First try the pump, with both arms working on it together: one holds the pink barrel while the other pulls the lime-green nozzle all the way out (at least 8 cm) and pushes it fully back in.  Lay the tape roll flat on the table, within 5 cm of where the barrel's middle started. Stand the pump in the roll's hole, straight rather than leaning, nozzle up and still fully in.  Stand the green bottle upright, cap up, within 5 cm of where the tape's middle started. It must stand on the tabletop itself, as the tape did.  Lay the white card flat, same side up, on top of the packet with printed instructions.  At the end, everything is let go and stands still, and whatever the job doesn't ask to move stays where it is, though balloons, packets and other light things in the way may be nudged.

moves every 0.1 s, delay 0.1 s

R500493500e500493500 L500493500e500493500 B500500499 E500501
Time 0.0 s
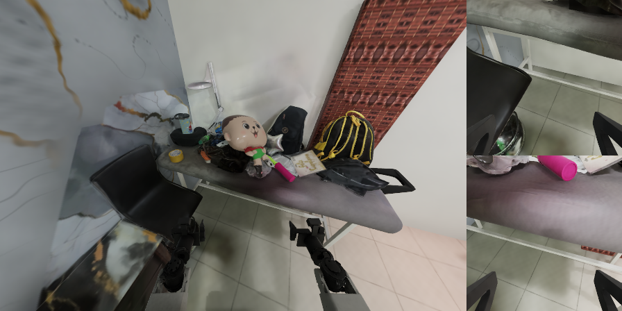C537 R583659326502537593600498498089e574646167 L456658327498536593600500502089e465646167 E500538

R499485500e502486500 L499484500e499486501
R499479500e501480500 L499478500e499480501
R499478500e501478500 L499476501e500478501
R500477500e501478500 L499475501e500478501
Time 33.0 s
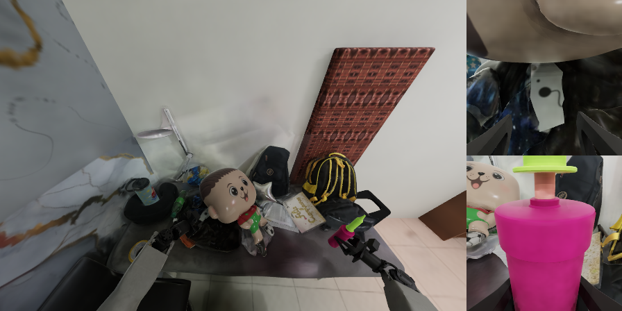C538 R632677322438500579579501562046e609647192 L455677341545554571565535432059e412639195 E500538

R501498501
hold
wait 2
L503503504
L507506509501500501500
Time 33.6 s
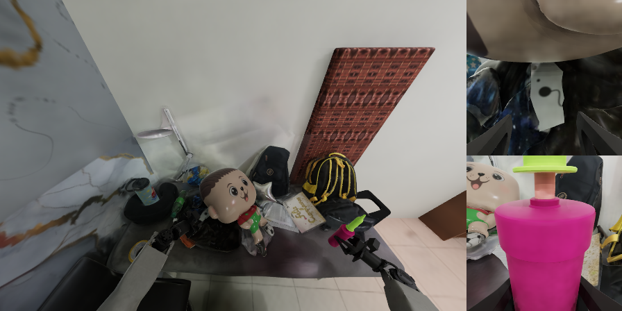C538 R633677322438500579579500562046e609646192 L455678341545554571565535433059e413640196 E500538

L511511514502499502500
L514511519
L512511517502500501500
L508510516
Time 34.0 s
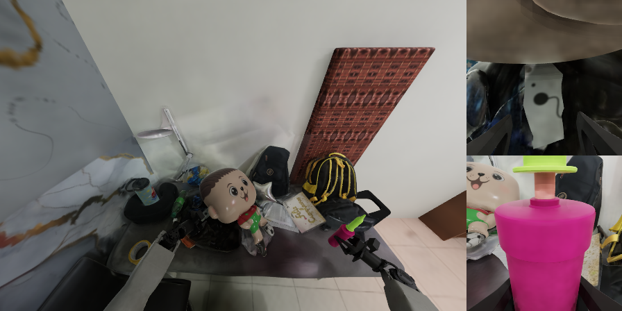C538 R633677322438500579579500562046e609646192 L459685346543554572564538434059e416642199 E500538

L505507511
L503505509
L502503505
L501503502
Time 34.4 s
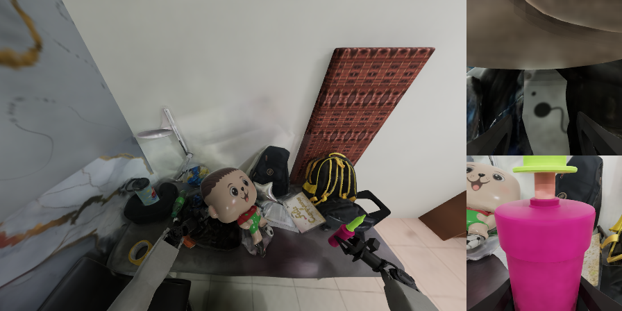C538 R633677322438500579579500562046e609646192 L460686349543553573564539434059e418643203 E500538

L501503500
L501503499
L501503499
L501503499
L501502499
L501502499
hold
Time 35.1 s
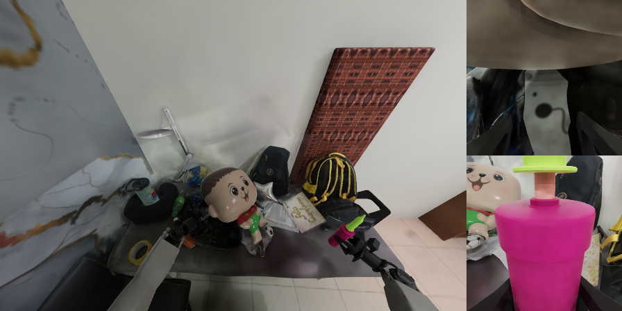C538 R633677322438500579579500562046e609646192 L460686350543552574564540434059e418643203 E500538

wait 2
L501500500499499502500
L502499500499498504500
L503498500499496507496
L504497500499495509500
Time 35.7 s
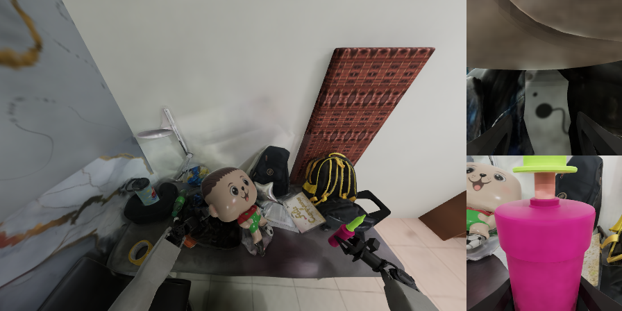C538 R633677322438500579579500562046e609646192 L460686350539555574564542435059e418644204 E500538

L504499501499496507500
L503501502499498503500
L502503502
L501504502
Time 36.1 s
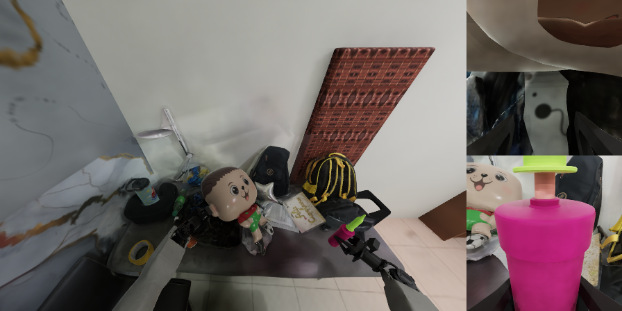C538 R633677322438500579579500562046e609646192 L461685351531558576563547439055e419644204 E500538

L500504500
L500503499
L500503498
L500504498
L500504497
L500503497
L500503498
L500504497
L500504497
L500503497
L500503498
L500504497
L500503497
L499503496
L498503494
L497503491
L495502488
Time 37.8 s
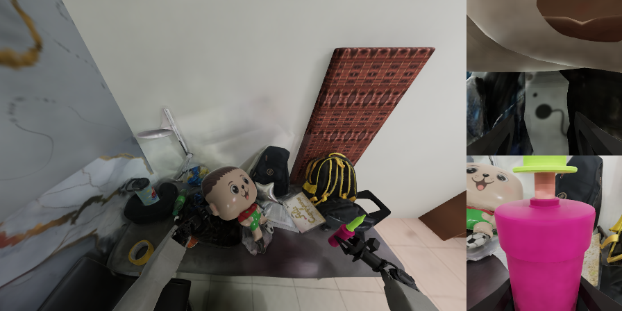C538 R633677322438500579579500562046e609646192 L461685352531557576564548439055e420645205 E500538

L495502490497501499500
L496501493496501498500
L496499498493501496500
L495497501492501495500
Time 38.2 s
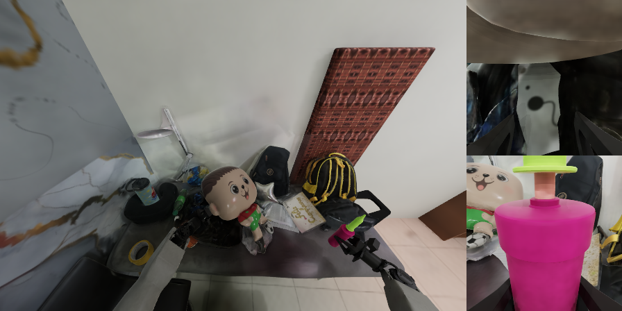C538 R633677322438500579579500562046e609646192 L461687349533560573565542436055e419644204 E500538

L495496504493501495500
L495495505496501496500
L495494505
L495494504
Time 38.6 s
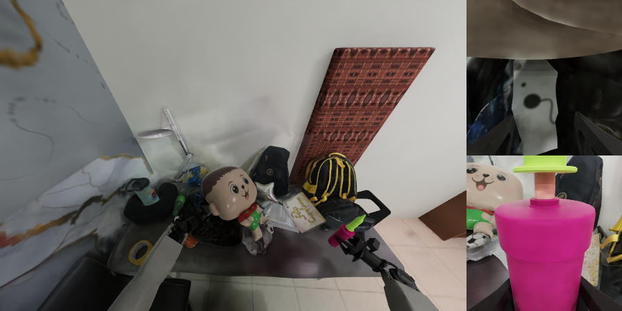C538 R633677322438500579579500562046e609646192 L461687349538563567566533432055e418644206 E500538

L496495502
L496495502
L496495502
L497495502
L498496501
L499496501
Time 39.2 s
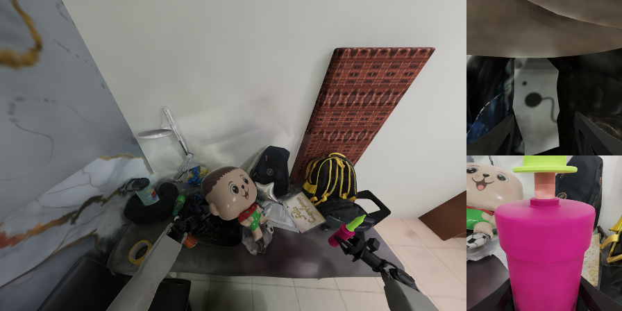C538 R633677322438500579579500562046e609646192 L460687349538564567566533432055e418644206 E500538

L501497501
L501498500
L501498500
L501498500
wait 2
L501499502
L502498505
L503497506
L503497507500499500500
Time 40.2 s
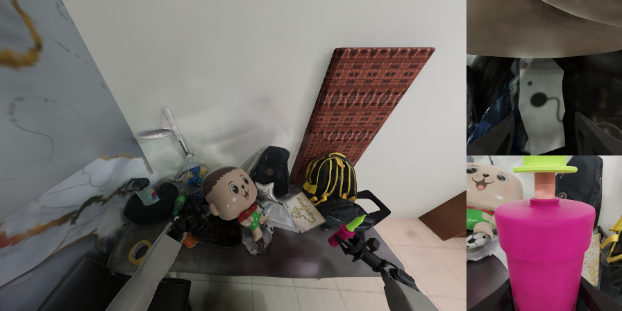C538 R633677322438500579579500562046e609646192 L460687350538563568566533432055e418644207 E500538

L502499503
hold
hold
hold
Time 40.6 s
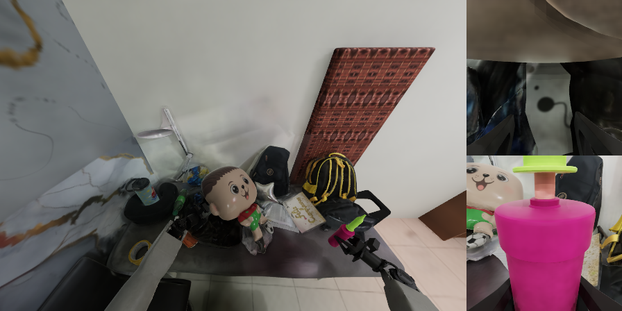C538 R633677322438500579579500562046e609646192 L460686352537563568566534433055e418644208 E500538

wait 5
L500500499
L499500497
L499500496
L499501495501500501500
L499500496
